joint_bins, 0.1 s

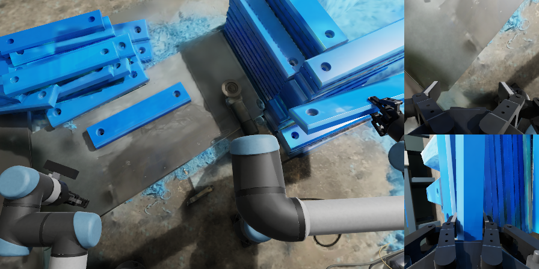R joints -290 -100 100 -68 -32 -25, 201 -728 406, 87 -10 -49, -48 6 -87, 31. L joints -204 -118 113 -84 -90 18, 318 279 306, -2 1 -100, -67 -74 1, 85. Camera 66 -71 1209, 30 -13 -94, -39 -92 0

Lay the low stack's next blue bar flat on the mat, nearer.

131 117 126 132 125 137 0 128 128 128 128 128 128 255
